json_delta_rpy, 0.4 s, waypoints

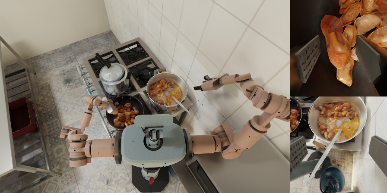R 417 -356 466, 42 38 -83, 55 -83 -10, 82. L 457 283 85, 28 -31 -91, -86 -51 -9, 46. Camera -199 32 1391, 51 0 -86, -3 -100 -2

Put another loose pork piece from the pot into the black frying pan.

{"left": {"position": {"x": 1.0, "y": -3.3, "z": 15.7}, "rotation": {"roll": 0.0, "pitch": 0.2, "yaw": 0.0}}}
